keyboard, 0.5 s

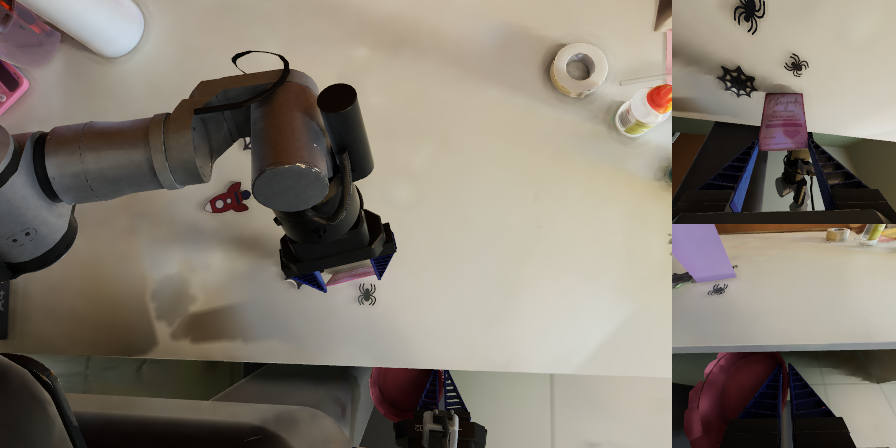R 23 889 -153, 0 53 85, 100 0 -1, 11. L -94 752 -14, 9 90 -43, 97 2 23, 70. Camera 842, -15 99 7, 99 15 0

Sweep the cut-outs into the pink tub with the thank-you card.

R> x11 L> d12 r1 s47 k4 q4 l1 x40
